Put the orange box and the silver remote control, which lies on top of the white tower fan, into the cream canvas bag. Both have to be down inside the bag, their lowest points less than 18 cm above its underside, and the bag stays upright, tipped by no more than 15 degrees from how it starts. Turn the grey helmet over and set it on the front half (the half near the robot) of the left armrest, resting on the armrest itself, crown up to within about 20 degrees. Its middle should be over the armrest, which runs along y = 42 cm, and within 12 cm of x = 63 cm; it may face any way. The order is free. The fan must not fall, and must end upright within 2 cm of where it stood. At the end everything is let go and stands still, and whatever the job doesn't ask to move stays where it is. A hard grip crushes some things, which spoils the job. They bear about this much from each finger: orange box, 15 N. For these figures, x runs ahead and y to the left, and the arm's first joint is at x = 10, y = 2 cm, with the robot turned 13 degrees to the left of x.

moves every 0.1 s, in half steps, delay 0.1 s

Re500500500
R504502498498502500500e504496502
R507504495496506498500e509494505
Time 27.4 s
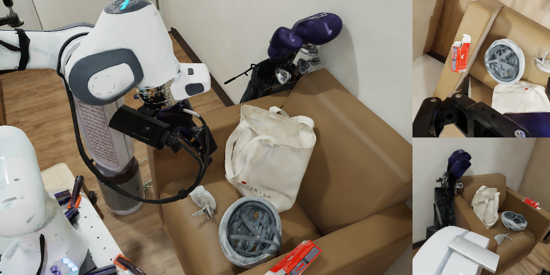C546 R492651379526596492426525563088e363578340

R513506490492510499500e515488508
R520508486488514497500e523484511
R526510483485516496500e530478517
R534510482481518494500e539474522
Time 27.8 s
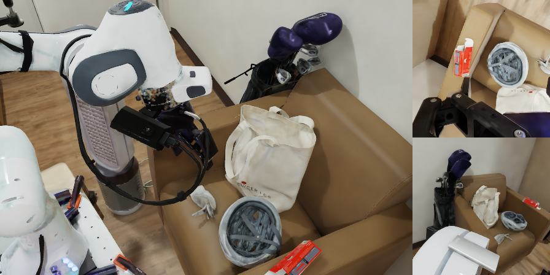C546 R493653377526596488429527565088e365577341

R540510483479520490500e545470525
R549508484477522489500e554466530
R555510486476524487500e562464533
R561510487476526485500e571464536
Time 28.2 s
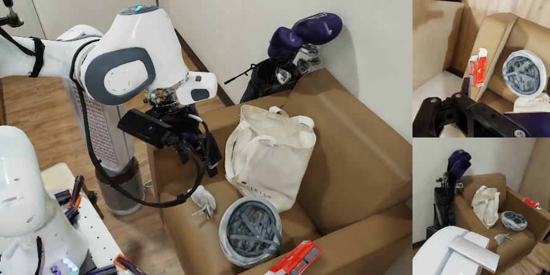C546 R496656374527593476437536568088e370574343

R565512488476526483500e577464541
R570514492473524479500e582464545
R574516495473524477500e586466548
R577520501475522473500e591468552
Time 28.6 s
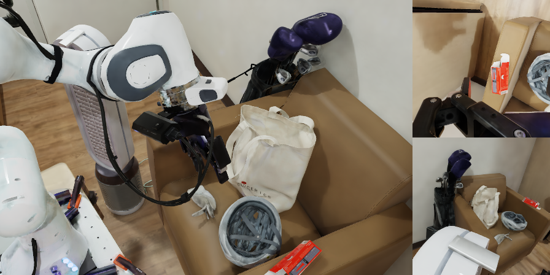C546 R503659371531587461449550570088e378569348

R582522509476520471500e595472555
R584526514478518468500e599476559
R585528522480514466500e602482561
R586534530482510464500e604486562
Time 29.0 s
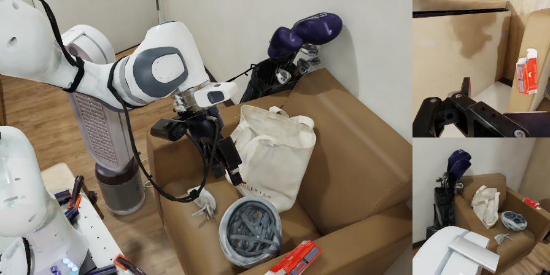C546 R511662371537577449462563568088e388566354

R587540538485506461500e606492564
R586546546489504461500e608498566
R585554555493500461500e609504568
R584560563497496460500e609512570
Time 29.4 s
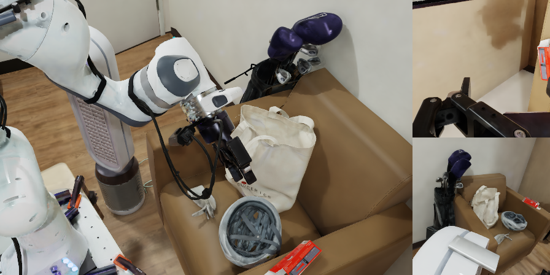C546 R523669375550563440480575563088e403564363

R579570569502494462500e609518570
R573578576506490465500e609524570
R570588578510488467500e607532568
R562596583515484470500e604538566
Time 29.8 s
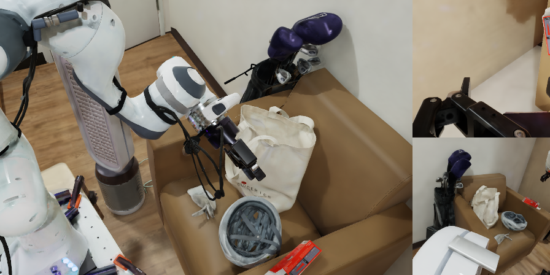C546 R532679385563552442492578562088e417566372

R555604588519482472500e600544567
R543610596523482475500e596548565
R534616599528480479500e592554564
R524620600530480482500e588558560
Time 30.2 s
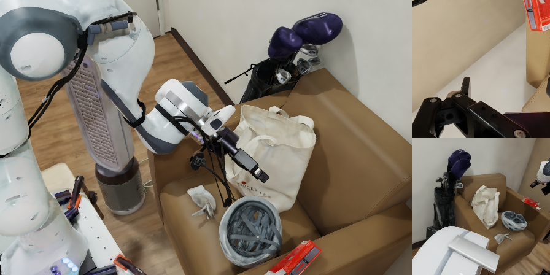C546 R537694396575547453497573568088e431572381

R513624597533480486500e581560559
R503626596533480490500e577564555
R495628593536480496500e571566552
R486628590536480500500e566568549
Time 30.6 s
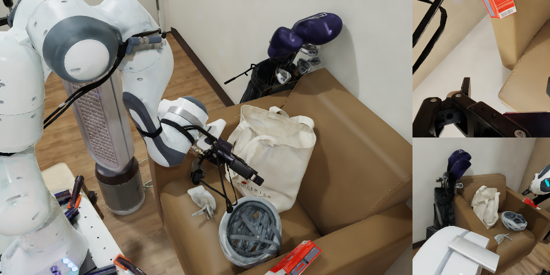C546 R537712410582547469494562578088e442580389

R480626585536482502500e560568545
R473622582535484504500e555568542
R467618576535486508500e551566540
R462612573533488510500e545564537
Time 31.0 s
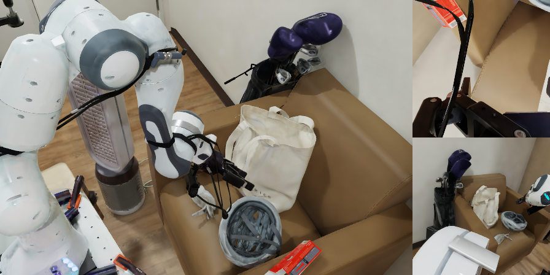C546 R532730421584552485486548587088e450589396

R459606565534490512500e540562532
R459598559532490512500e535558528
R458590553528492513500e531554525
R459580547526492513500e527550523
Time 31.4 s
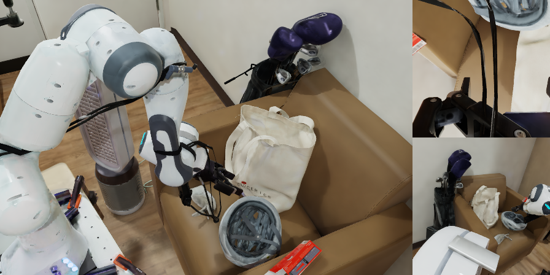C546 R525746429582558498479533592088e456597401

R463570543523494511500e522544520
R468560536520494512500e518538516
R473548531517496510500e514532513
R481536526513496509500e511524511
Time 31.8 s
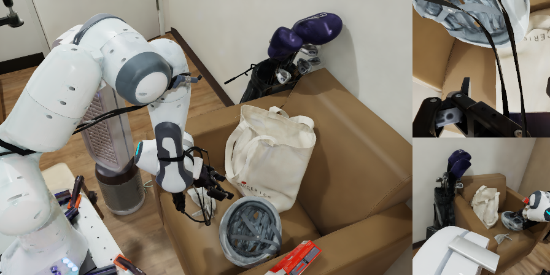C546 R518756434578562507474522594088e459603403

R488524521509498505500e507516507
R496514517506498503500e504510504
R500506514
R501502512
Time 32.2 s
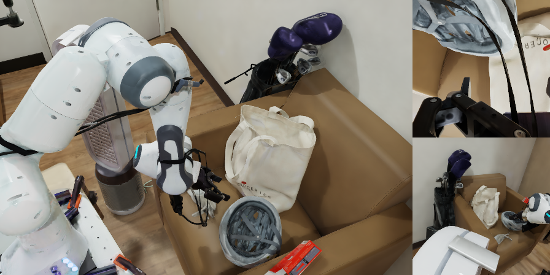C546 R516760436577563509474518595088e460606404

R503502510
R501502510
R501502508
R500502504
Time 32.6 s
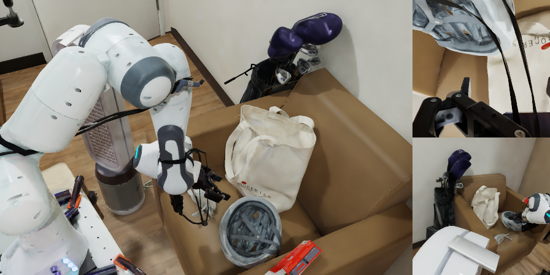C546 R516760437577563511473517595088e460606404

hold
hold
hold
hold
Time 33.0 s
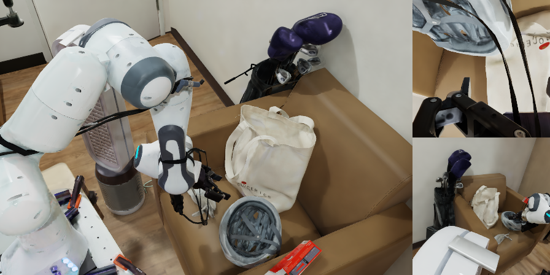C546 R516760437576564511473516595088e460606404

R521520504501498494476
R541542509503496488476
R547550509502496486479e547570488
R557564509502496480490e558592481
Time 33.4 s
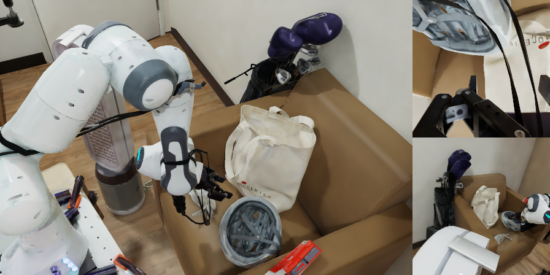C546 R519762438577562513471516594069e462609405

R564572511503498477500
R559564507502498480500
R558564511502498482500
R554560514500498484500e541592475
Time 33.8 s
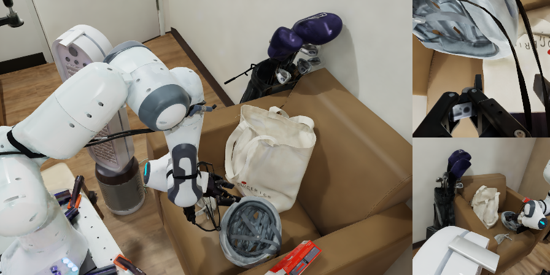C546 R526771440582555517470516594063e468621404

R548550515500498486500e537582472
R541546509499500488500
R536540502499500490500
R530532502497500492500
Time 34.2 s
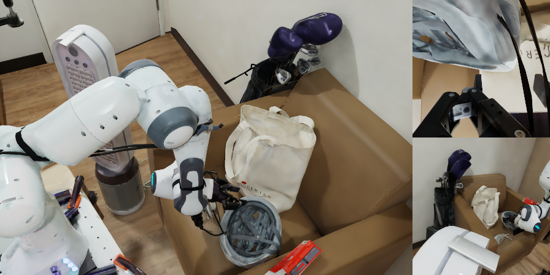C546 R532779442584550519470516594063e472632402

R523520503497500492500
R519514504497502492500e514532480
R516512502495502495500e514528480
R516512500495502495500
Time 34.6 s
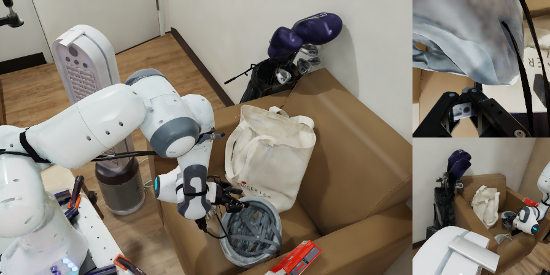C546 R534783443585549519470515594063e473637402

R518514498495502495500
R516514498495500495500
R514514500496500496500
R512510499496500496460
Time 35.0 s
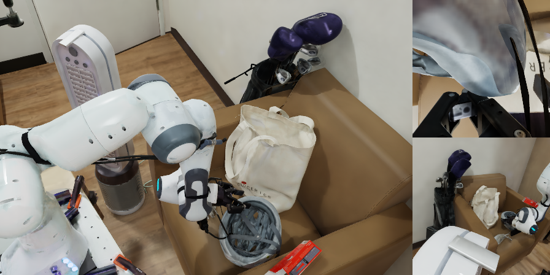C546 R536786443585549519470516594063e474640401

R510504497496502496460
R508502497496502496460
R505500495496500496460
R504498496496500496461
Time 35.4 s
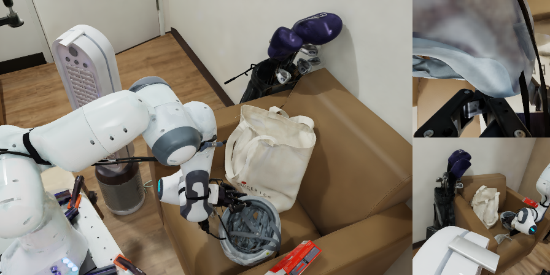C546 R537787444586548519470516594034e474642401

R503500492496502498471
R503500492496502498473
R505498491498502498473
R505498491498502498473
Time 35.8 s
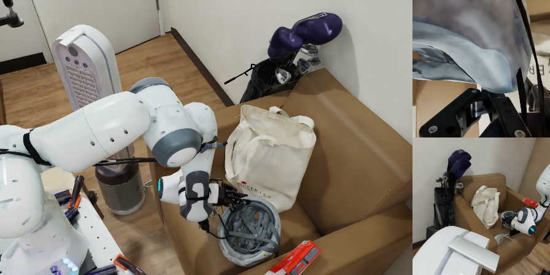C546 R537787444585548519470517594027e474642400

R503498494
hold
hold
R498496502
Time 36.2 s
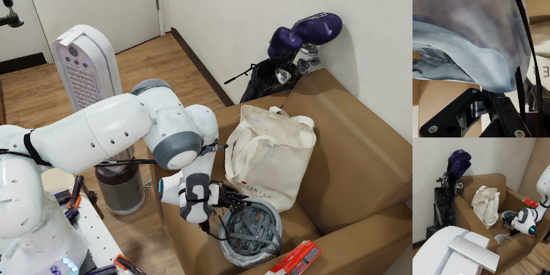C546 R537787443586548518471518594027e475642399

R498496502
R498496502
R498496502
R498496502
R498496502
R498496502
R498496502
R498496502
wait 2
R496470500
R492442499500498498490
R477410491
R464386482
R440370467
R422360453
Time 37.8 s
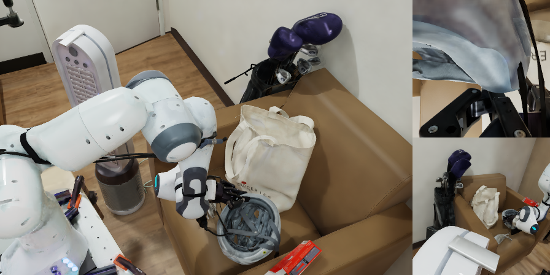C546 R535779443586547518470518594027e474635399

R407358442e471348459
R428390450e479386458
R427388446
R427384444
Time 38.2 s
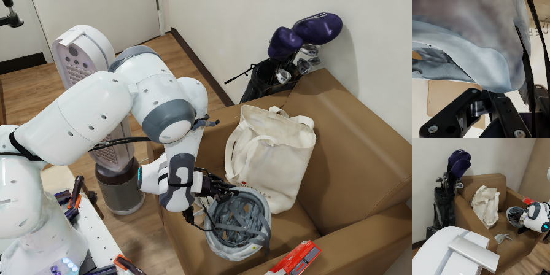C546 R523763438586547519469519593027e471618396

R419372441
R439396457e459398458
R462422470e470428465
R486450482
